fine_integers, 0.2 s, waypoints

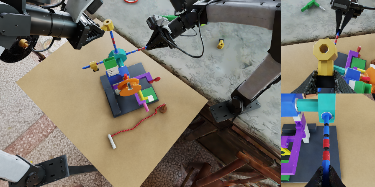R 295 -131 162, -4 87 -49, 100 3 -2, 8. L 281 28 323, 24 -68 -70, -94 -34 1, 21. Camera -83 15 709, 36 -10 -93, -32 -95 -2
29509,-13138,16227,-15519,-15843,-8804,767,28105,2759,32325,20782,-14519,8704,2074

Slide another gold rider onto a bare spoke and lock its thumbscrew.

29479,-13074,16246,-15428,-15966,-8835,484,28173,2791,32210,20805,-14546,8697,892
